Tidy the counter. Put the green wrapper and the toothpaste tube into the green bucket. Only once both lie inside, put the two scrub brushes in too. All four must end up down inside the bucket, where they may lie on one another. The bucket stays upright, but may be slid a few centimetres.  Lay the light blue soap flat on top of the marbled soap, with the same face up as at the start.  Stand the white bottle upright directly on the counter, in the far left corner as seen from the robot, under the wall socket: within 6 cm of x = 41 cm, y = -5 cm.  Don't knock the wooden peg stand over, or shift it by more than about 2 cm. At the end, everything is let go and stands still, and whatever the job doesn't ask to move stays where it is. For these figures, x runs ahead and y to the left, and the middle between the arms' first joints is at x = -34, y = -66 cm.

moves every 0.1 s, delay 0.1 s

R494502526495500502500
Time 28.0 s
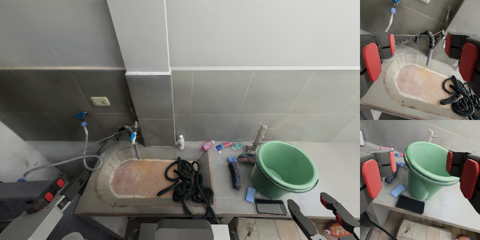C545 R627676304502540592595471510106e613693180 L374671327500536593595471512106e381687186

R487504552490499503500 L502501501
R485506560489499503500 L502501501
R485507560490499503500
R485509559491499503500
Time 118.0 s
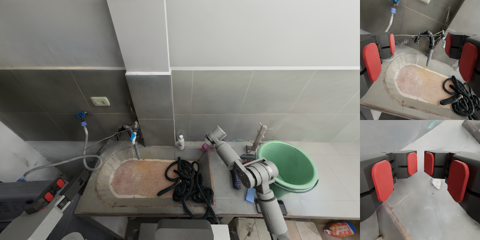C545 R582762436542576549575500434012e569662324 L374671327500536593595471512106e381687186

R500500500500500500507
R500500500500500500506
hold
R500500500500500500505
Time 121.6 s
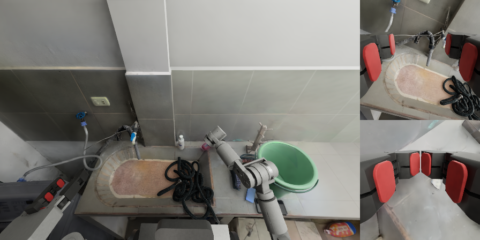C545 R582762436542576549575500434007e569662323 L374671327500536593595471512106e381687186

R500500500500500500507
R500500500500500500506
hold
hold
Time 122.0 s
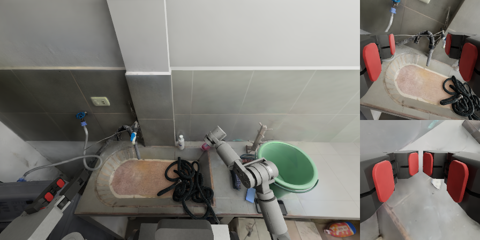C545 R582762436542576549575500434013e569662323 L374671327500536593595471512106e381687186

hold
R500500500500500500507
R500500500500500500507
hold
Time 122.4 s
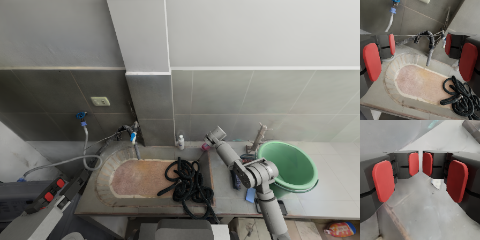C545 R582762436542576549575500434012e569662323 L374671327500536593595471512106e381687186

hold
R500500500500500500507
R500500500500500500506
hold
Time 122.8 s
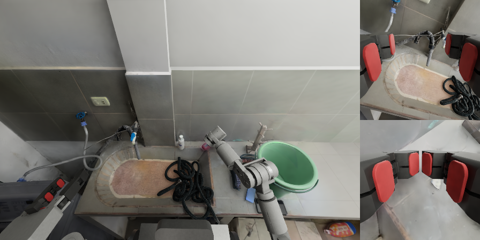C545 R582762436542576549575500434009e569662324 L374671327500536593595471512106e381687186

hold
hold
R500500500500500500507
R500500500500500500507
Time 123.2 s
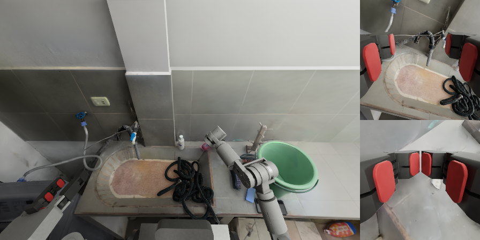C545 R582762436542576549575500434006e569662324 L374671327500536593595471512106e381687186

R500500500500500500507
R500500500500500500507
hold
hold
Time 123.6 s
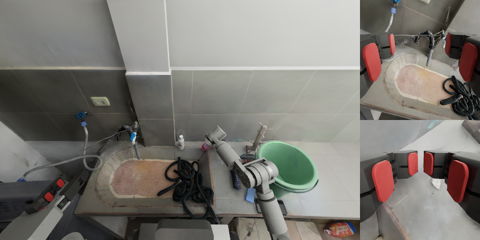C545 R582762436542576549575500434015e569662323 L374671327500536593595471512106e381687186

R500500500500500500507
R500500500500500500507
hold
hold
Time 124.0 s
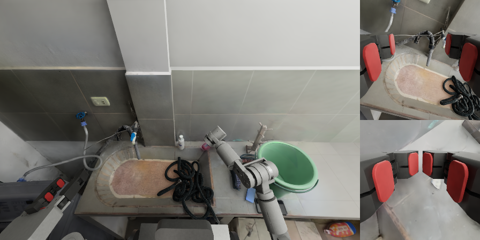C545 R582762436542576549575500434012e569662324 L374671327500536593595471512106e381687186

hold
R500500500500500500507
R500500500500500500507
R500500500500500500506
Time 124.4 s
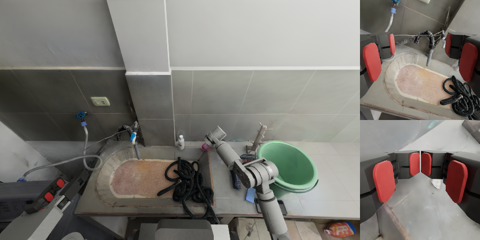C545 R582762436542576549575500434008e569662324 L374671327500536593595471512106e381687186

hold
hold
R500500500500500500507
R500500500500500500507
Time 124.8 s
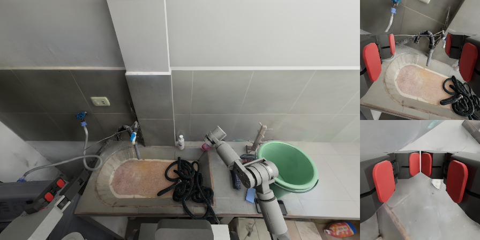C545 R582762436542576549575500434005e569662324 L374671327500536593595471512106e381687186

R500500500500500500505
R505494497503510507540
R510488494506521514540
R513488493507524517540
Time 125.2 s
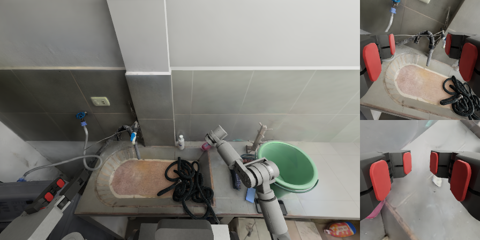C545 R583761435542578547568507427045e571661324 L374671327500536593595471512106e381687186

R514489493507523517540
R513491494507524516534
R512493496507524516528
R512497496507523517507
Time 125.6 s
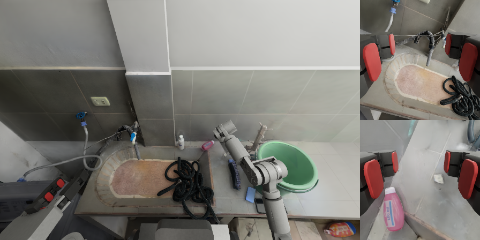C545 R589756432538583542533530411104e577657324 L374671327500536593595471512106e381687186

R512498497507523517500
R512500498507523516500
R512503499507522515500
R511505500506520514500
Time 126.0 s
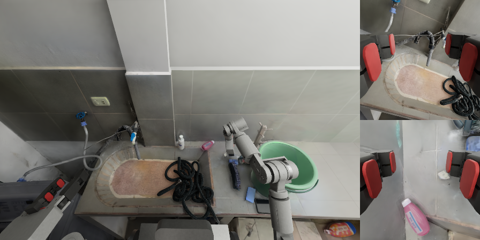C545 R594756431531587539492543410106e584652324 L374671327500536593595471512106e381687186

R510505500505519514500
R509505500505517513500
R508505500505516511500
R505511500503509506500
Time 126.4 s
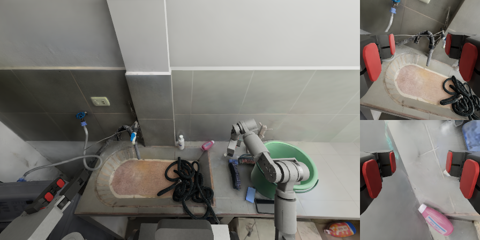C545 R598758431524589538459545421106e591649323 L374671327500536593595471512106e381687186

R503516500
R501514500
R500512500
R500508500
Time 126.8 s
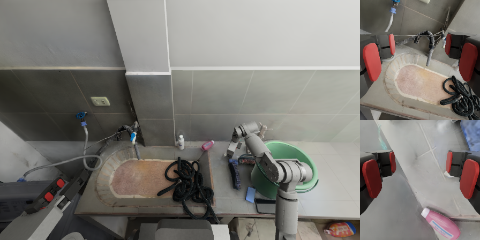C545 R599763431523589539454545424106e593648323 L374671327500536593595471512106e381687186

R500506500
R500504500
R500503500
R499501501
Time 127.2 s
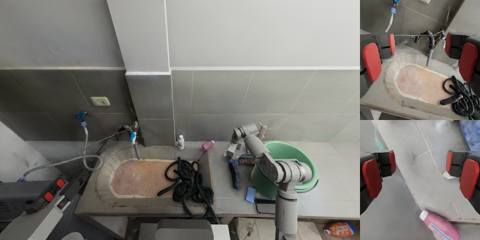C545 R599766431523589539454545424106e593649323 L374671327500536593595471512106e381687186

R498501502
R496501503
R494500503500501500500
R493501504500503500500
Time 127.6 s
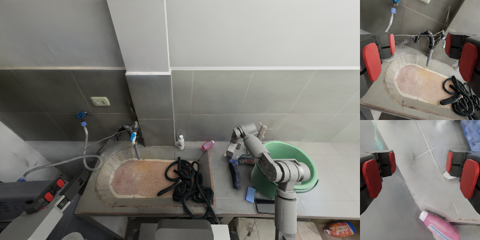C545 R599766431524589539455545423106e592650324 L374671327500536593595471512106e381687186

R493501505
R500500500500500500500
R500500500500500500500
R497498504
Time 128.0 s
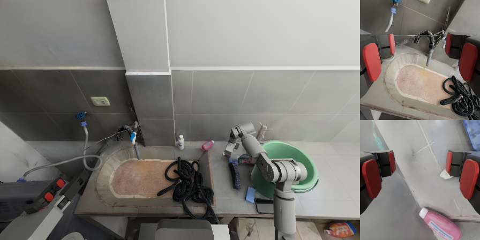C545 R596766432523589539454545424106e590651324 L374671327500536593595471512106e381687186

R499501502
hold
hold
hold
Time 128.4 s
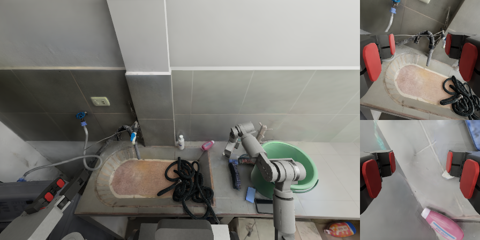C545 R597766433524589539453545424106e590653325 L374671327500536593595471512106e381687186

hold
R499500502
R499500505
R498500505500499500500
R497500503
R496500503
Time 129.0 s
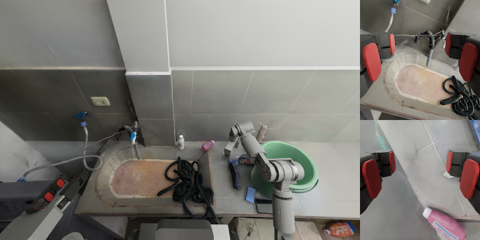C545 R597766434524589539453546424106e589654326 L374671327500536593595471512106e381687186

R495501503
R495501503
R495501502
R495501502
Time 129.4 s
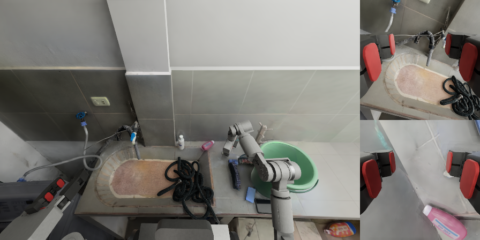C545 R594766436524589539453546424106e588657327 L374671327500536593595471512106e381687186

R495500503
R495501503
R494501502
R495500502
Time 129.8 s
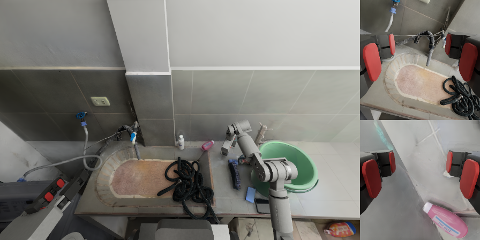C545 R592766437524589539453546424106e586659328 L374671327500536593595471512106e381687186

R495501502
R495501502
R496501502
R497501501
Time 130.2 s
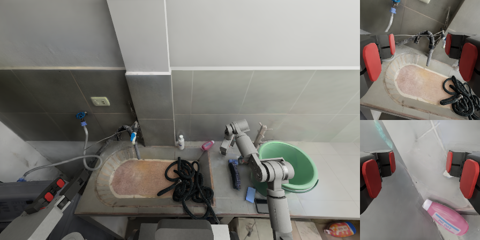C545 R590766438524589539453546424106e585662329 L374671327500536593595471512106e381687186

R498500501
R499500500
hold
R502499499
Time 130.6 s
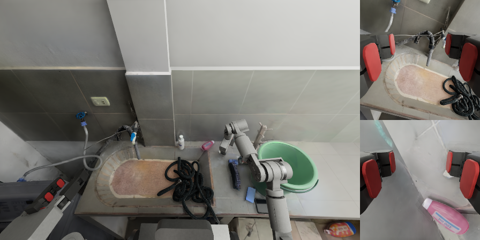C545 R590766438524589539453545424106e584663329 L374671327500536593595471512106e381687186

R504498499
R506490497
R508483496
R509477496
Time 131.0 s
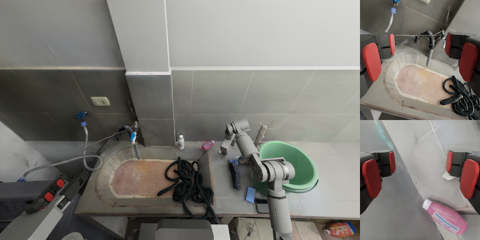C545 R591764437524589539453545424106e585660328 L374671327500536593595471512106e381687186

R510472496
R506483497
R502496499
hold
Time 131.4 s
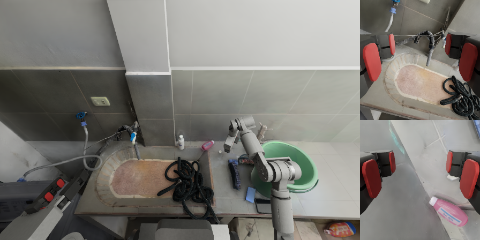C545 R595755436524589539453546424106e587655326 L374671327500536593595471512106e381687186

hold
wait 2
R513489482494494495500
R525479463487490489500
R530476457485489487500
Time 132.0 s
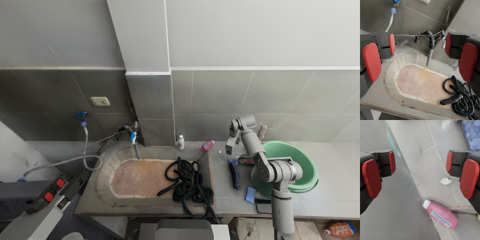C545 R598753430526590534460542418106e588654326 L374671327500536593595471512106e381687186

R530479456484489487500
R531487459484490487500
R532495462484490488500
R522510478490494493500
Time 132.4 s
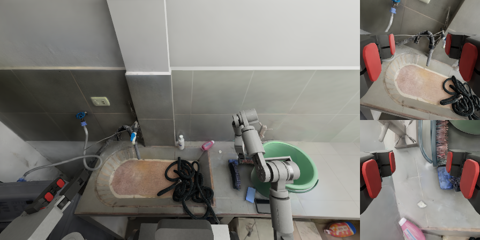C545 R611745413539590518482527406106e586656326 L374671327500536593595471512106e381687186

R512523493496499497500e500502501
R505514499e499502501
R501503500
hold
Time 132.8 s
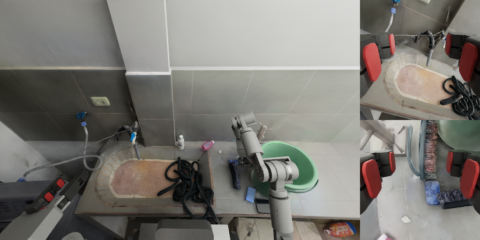C545 R616751408543589513486521403106e585657327 L374671327500536593595471512106e381687186

hold
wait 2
R506520502
R511540505500501500500
R510536504
